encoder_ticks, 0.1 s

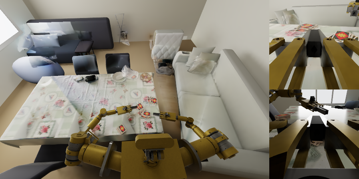R joints -102 52 83 -87 133 56 -109, 402 -151 81, 26 96 -8, 97 -26 0, 0. L joints 59 72 -59 -65 -107 40 86, 508 53 66, 27 -95 -17, -96 -27 -5, 0. Camera -111 80 1201, 62 -2 -79, -4 -100 -1
885,2642,2996,1060,3560,2684,806,0,2716,2868,1381,1306,831,2503,3021,0

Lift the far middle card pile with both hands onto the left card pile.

885,2642,2996,1060,3560,2684,806,0,2704,2929,1269,1390,928,2597,3007,0
